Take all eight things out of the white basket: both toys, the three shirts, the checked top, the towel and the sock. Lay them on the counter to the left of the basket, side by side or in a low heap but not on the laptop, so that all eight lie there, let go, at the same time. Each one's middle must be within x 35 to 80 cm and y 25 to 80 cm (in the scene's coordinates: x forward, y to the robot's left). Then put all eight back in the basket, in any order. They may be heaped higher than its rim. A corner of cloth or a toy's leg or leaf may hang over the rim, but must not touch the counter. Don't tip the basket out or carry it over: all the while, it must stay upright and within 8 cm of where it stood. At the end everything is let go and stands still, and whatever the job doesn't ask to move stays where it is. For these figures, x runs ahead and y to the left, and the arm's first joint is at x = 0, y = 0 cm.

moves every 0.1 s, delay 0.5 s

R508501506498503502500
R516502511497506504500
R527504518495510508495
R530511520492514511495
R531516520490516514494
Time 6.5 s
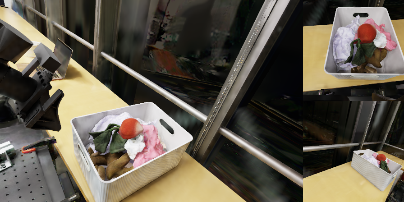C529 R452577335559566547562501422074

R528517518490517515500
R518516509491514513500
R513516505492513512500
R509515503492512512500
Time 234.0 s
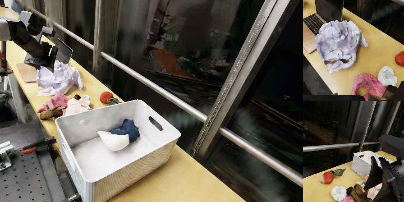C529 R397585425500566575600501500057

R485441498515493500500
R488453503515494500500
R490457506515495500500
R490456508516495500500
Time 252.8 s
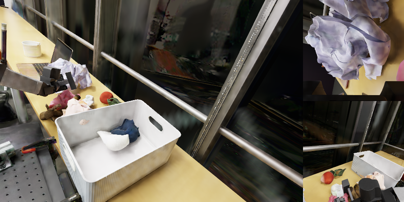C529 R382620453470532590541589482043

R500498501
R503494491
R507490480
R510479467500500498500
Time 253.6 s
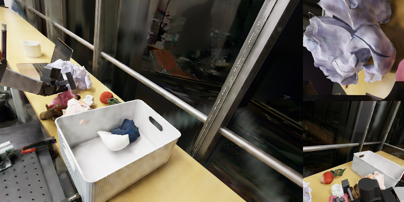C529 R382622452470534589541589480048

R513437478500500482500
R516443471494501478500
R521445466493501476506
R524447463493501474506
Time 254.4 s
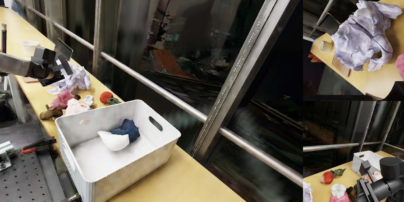C529 R386599436475543586558578478049

R529485461489501480500
R524482467492501483500
R527473465493500482500
R530469461493500481500
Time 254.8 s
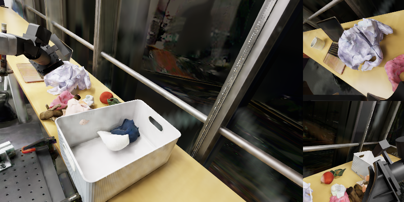C529 R393585427486554583576559475055

R526471466494500484500
R528471462492500484505
R528472459490499483505
R525477463491499485500
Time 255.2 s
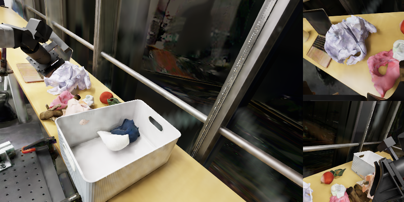C529 R399586419494565576585544470055

R525480463490499486500
R523484463490499488500
R522483465490499489500
R520486470492499490500
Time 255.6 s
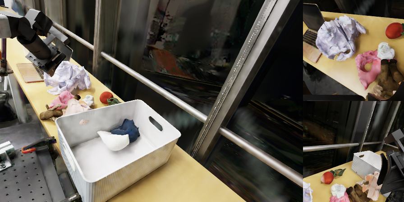C529 R406580411502571570591528469060

R517490474492500492500
R515495477492500493500
R513496481493500494500
R513498484494500495500
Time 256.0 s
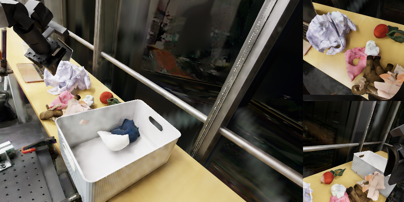C529 R412575403508576564594515470060

R512501486494501496500
R512501487494501496500
R512500488494501496500
R511499490496501496500
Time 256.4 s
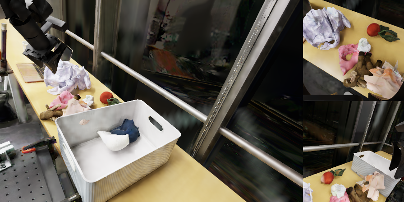C529 R415571398512579561595508471060

R509500491497502497500
R508501493498502498500
R507500494498502498500
R507500495
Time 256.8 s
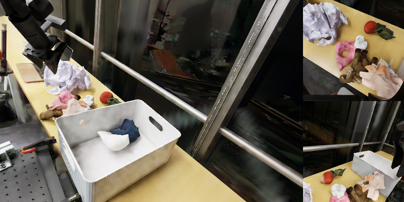C529 R416571395513581557596504472060

R507499496
R506499498
R504499499
hold
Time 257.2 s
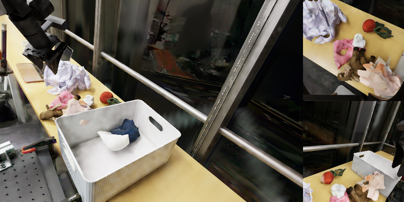C529 R417571394514582555596502473060

hold
hold
hold
R500502498502497497500
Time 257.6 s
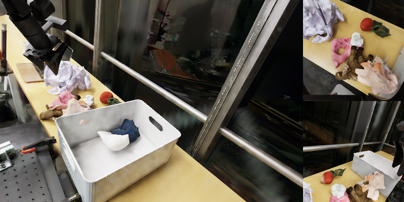C529 R419571393516583554596501471060

R501505494502494493500
R502508490504491488500
R504500489507488484500
R506492492512486480500
R507488496513485477500
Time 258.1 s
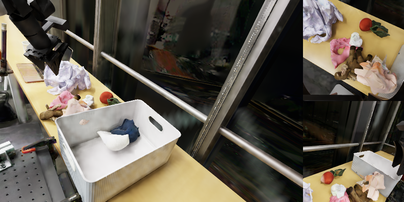C529 R419571393517583554596500471060

R507491498513485476505
R506495499511485475505
R506499499509485475500
R507499498508486474500
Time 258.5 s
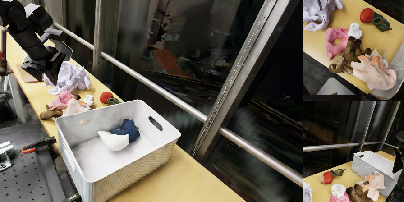C529 R420580387519584550597491479060

R507499498508487474500
R507498497508488473500
R508499497507489473500
R508499497506489473500
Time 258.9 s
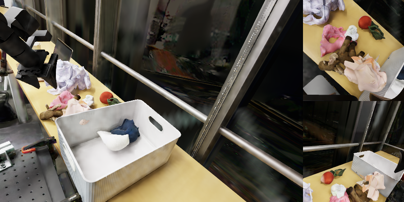C529 R422583381528576558595470494065

R509500498506491473500
R509502498505491473500
R509503498505492472500
R509503498504493472500
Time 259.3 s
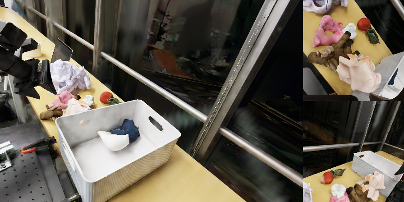C529 R423589377537568563586449505065

R509503499504494472500
R509501500505495473500
R507495503506497479500
R507496504505498482500
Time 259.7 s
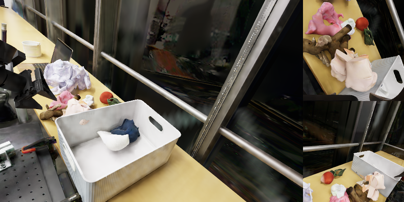C529 R426595375545561565573432513065

R505498505505498484500
R504505502503498485500
R502507500501498487500
R501504501502499489500
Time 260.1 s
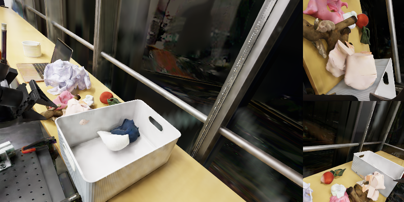C529 R428601372554551567553418520065

R500501501503499491500
R500501501503499491500
R499504499502499492500
R499504499501499493500
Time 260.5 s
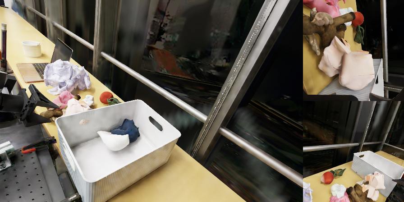C529 R431603372561542568540410520065

R497502499502499495500
R496498499503498497500
R496498499503498498500
R495499499
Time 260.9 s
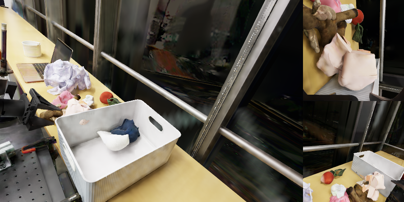C529 R432606373564536568531407520065

R495500498
R496501499
R497500499
R499498500
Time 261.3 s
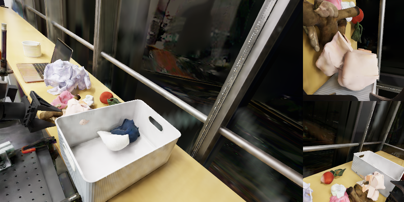C529 R433606373565533568527406520065

R499498501
hold
hold
hold
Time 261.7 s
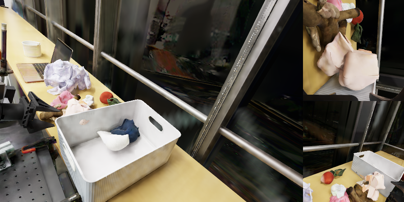C529 R432607372565533569527406520065

R505502506503500498506
R510505512505500495506
R518510520505500495506
R522513522503500496500
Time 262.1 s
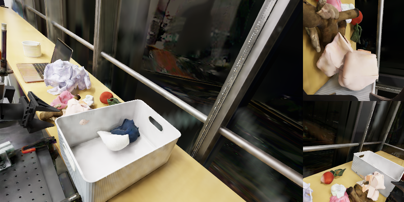C529 R432606372565532569526405519065

R523504523505500497500
R521493526507499497500
R516491525507499498500
R514495521504499499500
R512501516
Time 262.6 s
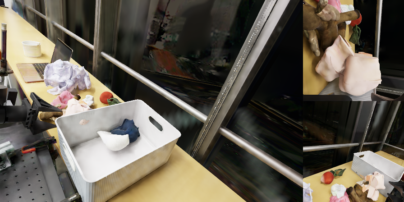C529 R435612375566530569523405519072

R512504513
R511505512
R511504512
R511504512
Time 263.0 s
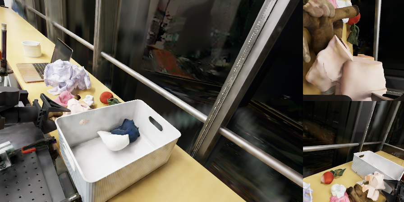C529 R439611381567525570521403514072

R510504511
R508505508
R506505506
R506505505499499501460
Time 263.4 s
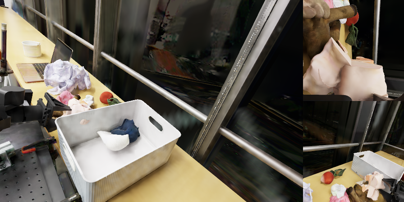C529 R441611384567524570521403513072

R506505505499499501460
R506505505499499500460
R504504503499500500463
R502502502500500500485
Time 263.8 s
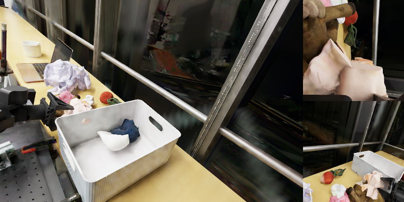C529 R443611385567523570520403513072

hold
hold
hold
hold
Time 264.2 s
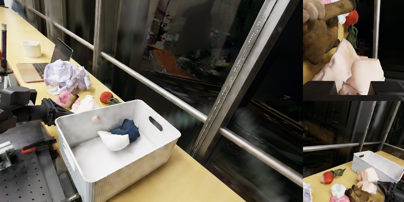C529 R444612386566524571521403514000

hold
hold
hold
R493496492500500500514
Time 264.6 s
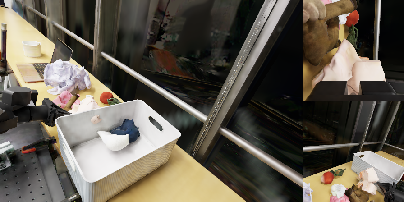C529 R444612387566524571521403513000

R485492484500500500508
R479482479496500504517
R476469478493500507500
R480457487490499511519
R484461491485500514507
R488473496479500517515
R486487496473498520508
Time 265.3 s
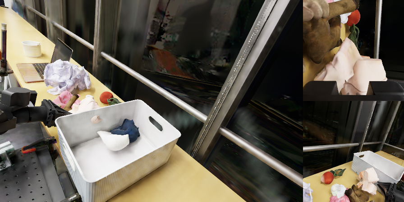C529 R443612385566526571521403515011

R485499495470498522514
R486503494469498522507
R487506498469499522512
R488513500468499522506
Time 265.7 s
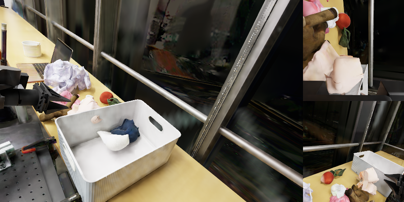C529 R439591385563532571528406517032

R490517500468501523510
R492516498469502522505
R492516492474502518508
R490517485478502514500
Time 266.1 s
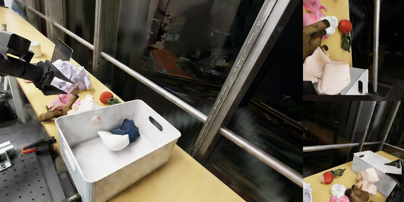C529 R437579392554553565542416534048

R488518479481501512500
R490514483484501510500
R493510489487502509500
R494508490489502507500
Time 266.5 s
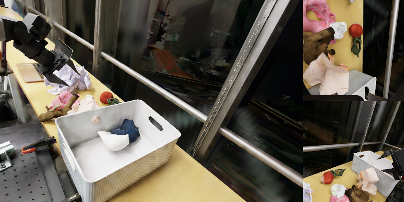C529 R439577402544573553554432549060

R494509488491502506500
R494510485492502505500
R494509486493502504500
R496506490496501503500
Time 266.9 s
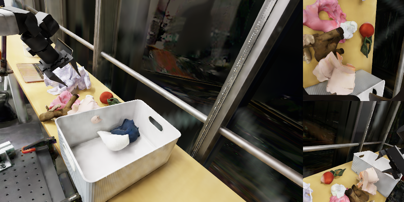C529 R437578401538582544559443557063

R497506492497501502500
R497505493497501502500
R498504494
R499501496
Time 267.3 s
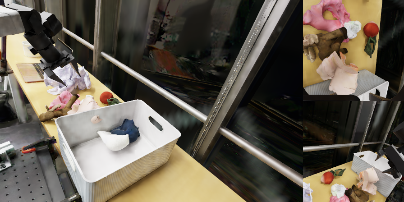C529 R437579400535584540561447559063

hold
hold
hold
hold
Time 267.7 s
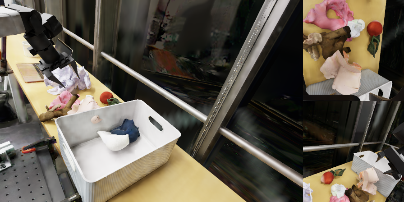C529 R436580399534586537562449560063

hold
hold
R501503495504502497500
R502508489508503494500
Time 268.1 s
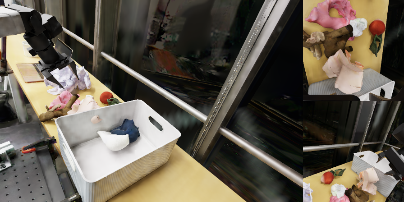C529 R436581398534587536563451560063

R503510482513505490505
R506497485521507485505
R510487493529508481506
R513485497531509480500
R513490498531510479505
R512495499529510480500
R513504500527511480500
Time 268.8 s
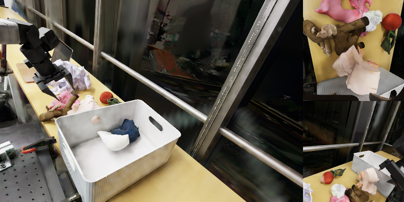C529 R435592389535588531564453561066

R515508501526511481500
R513498505522509484500
R518495513520507487500
R522494521518506489500
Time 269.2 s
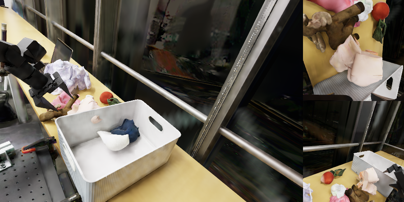C529 R437597381550575543560434546072

R521500518513505491500
R520509512506504494500
R519508509503503495500
R515503508502502496500
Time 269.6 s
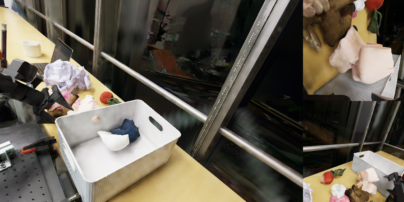C529 R440606378563561548553421531073

R514500510502501496500
R512495512503500496500
R512493514504499496500
R509493511503499497500
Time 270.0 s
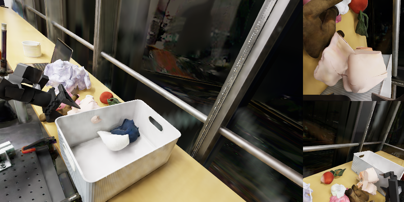C529 R446609384568552552550416519073

R507495511502499497500
R507496511502499497500
R508498512502499497500
R509499511502499498500
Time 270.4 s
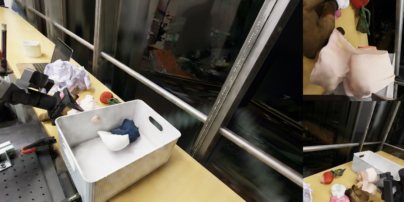C529 R449611384569552551550415519073

R508498510502498498500
R505496509502498498500
R503495508502498498500
R502495508501498498460
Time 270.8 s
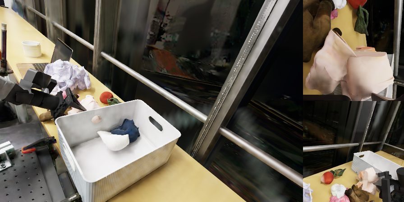C529 R450611386569551551549415518073

R502496507501499498460
R502495507501499498460
R502496505501499498463
R501497503501499498485
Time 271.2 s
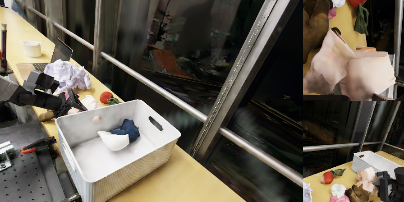C529 R452612387569550551549415518073

R501496502502500499492
R501496502502500499492
R500498501501500500492
hold
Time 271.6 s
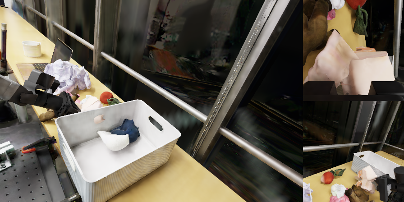C529 R452612388569550552548414518013

hold
hold
hold
R497484502
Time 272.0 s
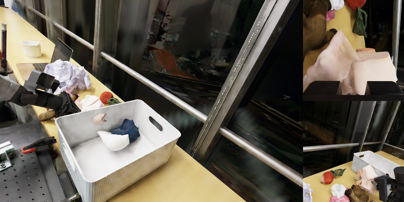C529 R453612389569549553547414518008

R495470503
R491451506
R488435506
R478426512502499499492
R470425517
R466443519500498499492
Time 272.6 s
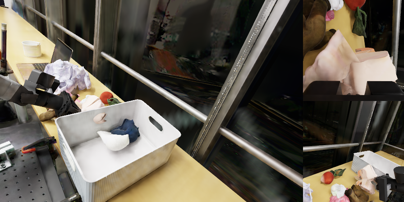C529 R453611389569549553547414518008

R466464517498498500492
R469481514495499501493
R471496515494500501493
R472504520493499501493
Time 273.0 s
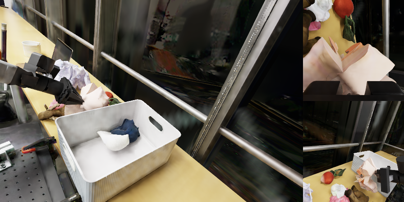C529 R449592397568547556546413517008

R471509522494499500493
R472515523494499500493
R473518523496499499493
R474519523497499499493
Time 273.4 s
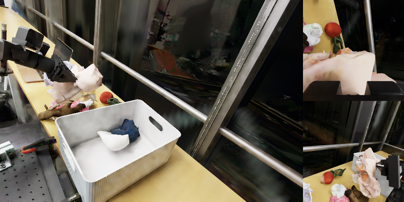C529 R439578406565545562545412517008

R479522518
R485523514499501499493
R489522510
R493519508500502499493
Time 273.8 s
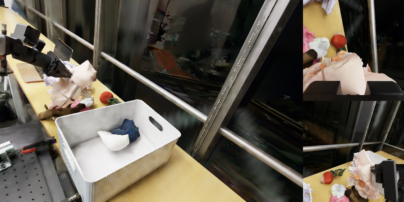C529 R430581415561548563545413522008

R495513505
R495511504
R495509503
R494510503
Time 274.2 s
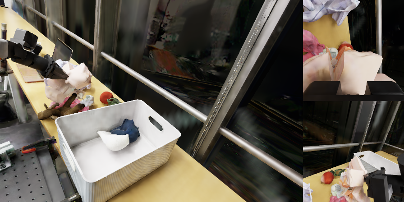C529 R424588422559549564544414526008

R494512503
R493513502500501500493
R494514502
R493515501
